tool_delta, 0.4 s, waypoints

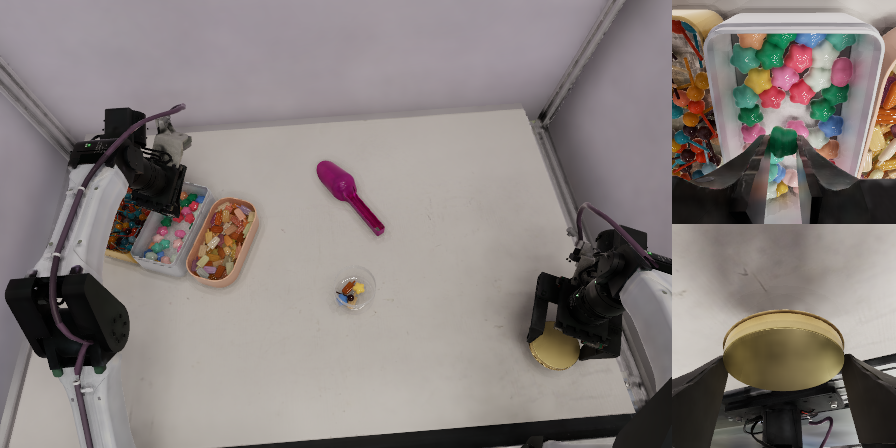R 374 766 159, 0 100 -1, 93 0 -36, 84. L -354 758 430, 7 95 32, 96 2 -26, 20. Camera 826, -2 89 46, 100 2 0

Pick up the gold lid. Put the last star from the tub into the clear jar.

R500500499500500500459 L510504458499506501480
